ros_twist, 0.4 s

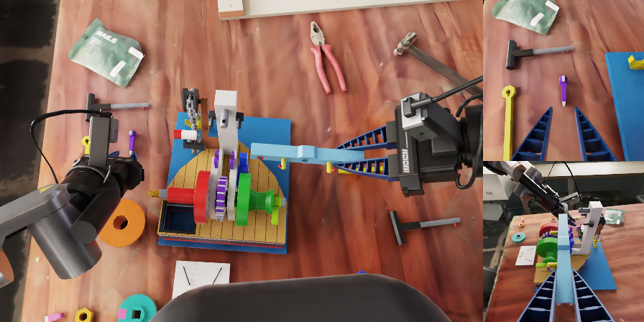R 332 -167 258, 14 85 -50, 99 -15 1, 18. L 451 207 42, 71 -9 -70, -14 -99 -1, 30. Camera 134 -7 775, 37 -3 -93, -7 -100 0

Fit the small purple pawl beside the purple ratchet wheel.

right_twist: {linear: {x: -0.001, y: 0.000, z: 0.000}, angular: {x: 0.00, y: 0.00, z: 0.00}}
right_gripper: {position: 0.003}
left_twist: {linear: {x: 0.024, y: -0.002, z: -0.022}, angular: {x: 0.01, y: -0.03, z: 0.02}}
left_gripper: {position: 0.030}
